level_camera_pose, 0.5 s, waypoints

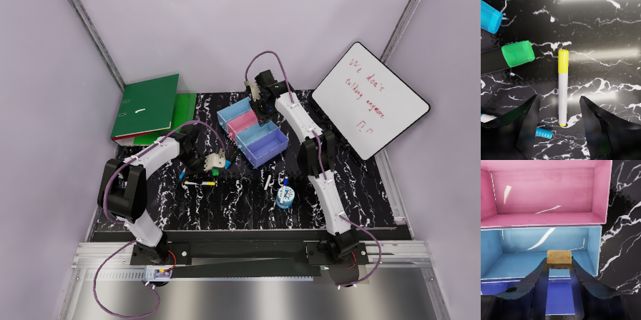R 54 845 698, -27 88 39, 83 1 55, 21. L -189 895 473, 42 91 -3, -5 -1 -100, 45. Camera 955, -4 85 52, 100 4 0
R513711424473588539583501555021 L453724368542591497495499400045

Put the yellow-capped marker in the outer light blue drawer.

R513711424473588539583501555000 L454737366543590496494499400044
